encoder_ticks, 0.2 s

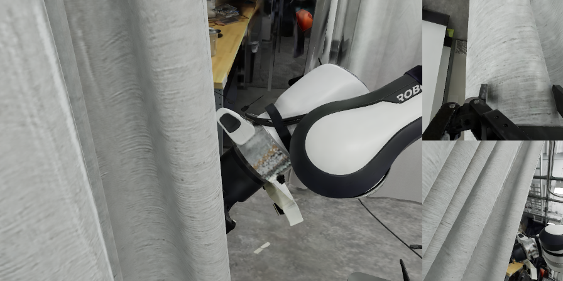R joints 41 -36 -43 -159 21 171 -56, 505 28 337, 61 38 -69, -53 85 0, 74. Camera 307 372 736, 31 -80 -51, -93 -36 0
2515,1642,1555,237,2282,3997,1408,74

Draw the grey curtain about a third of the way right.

2500,1660,1510,285,2276,3937,1365,34
